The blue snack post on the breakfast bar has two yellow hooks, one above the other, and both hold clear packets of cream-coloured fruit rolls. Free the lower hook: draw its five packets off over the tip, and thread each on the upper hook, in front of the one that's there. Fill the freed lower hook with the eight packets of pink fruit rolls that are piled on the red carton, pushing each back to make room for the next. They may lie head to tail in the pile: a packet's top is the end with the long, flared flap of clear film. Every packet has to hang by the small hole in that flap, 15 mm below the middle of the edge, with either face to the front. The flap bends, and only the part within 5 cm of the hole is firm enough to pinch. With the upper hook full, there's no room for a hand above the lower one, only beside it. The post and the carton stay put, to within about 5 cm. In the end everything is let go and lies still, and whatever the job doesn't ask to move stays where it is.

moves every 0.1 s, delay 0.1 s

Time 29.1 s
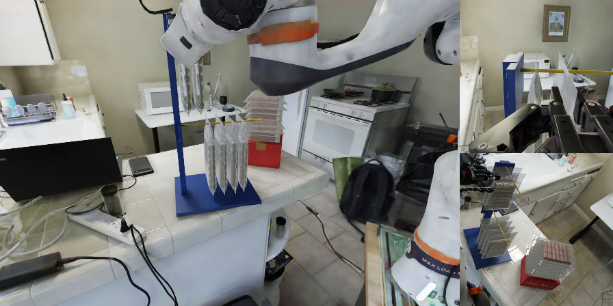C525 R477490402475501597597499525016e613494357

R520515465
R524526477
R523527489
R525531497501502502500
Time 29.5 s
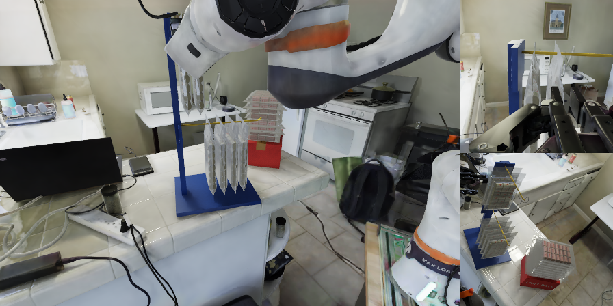C525 R482495393475502597597498525016e616493354

R526534501501501502500
R529537504501501502500
R522527504
R521527504502499503500
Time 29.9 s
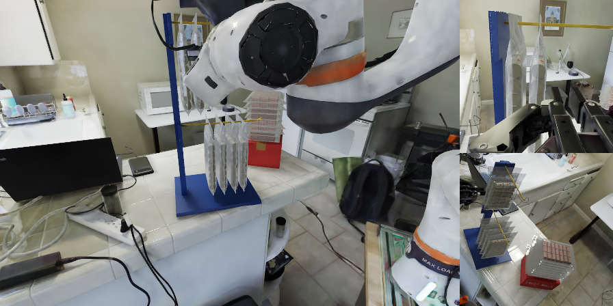C525 R489505393477502597597498523016e621492352

R520529503501498503500
R522534503501498502500
R517525502
R517526501
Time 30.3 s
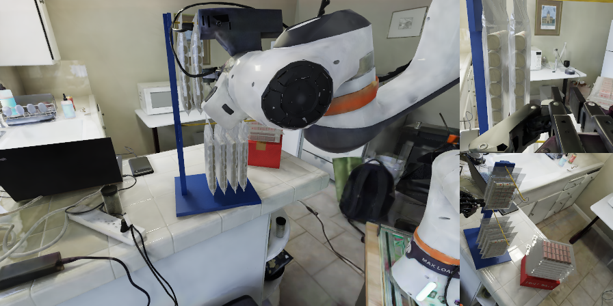C525 R496516394479501598598498521016e627492349

R518528501500498502500
R520534501500498502500
R515525500500497502500
R515526500500497502505
